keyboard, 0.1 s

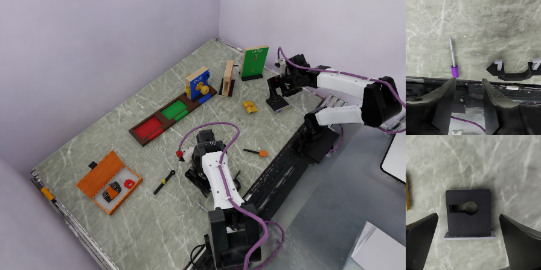R 351 880 784, -27 80 53, 90 1 44, 90. L 24 850 321, -16 99 4, 66 8 75, 38. Camera 939, 0 84 54, 100 0 0

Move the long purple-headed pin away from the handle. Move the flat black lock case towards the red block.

L> d3 f4 s6 k1 j1 x1
